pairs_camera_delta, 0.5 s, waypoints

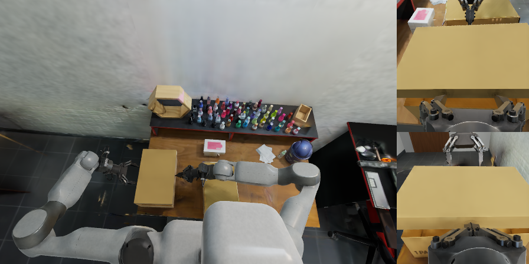R -127 249 1131, -81 22 54, 5 -90 44, 0. L -341 244 1131, 67 35 65, -2 89 -45, 89. Camera 1296, 2 -44 -90

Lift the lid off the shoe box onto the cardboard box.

R: position x=+88 y=+1 z=-40 rotation rx=+0.5 ry=-1.3 rz=+0.4 | L: position x=+108 y=-3 z=-34 rotation rx=+1.0 ry=+2.2 rz=+0.9
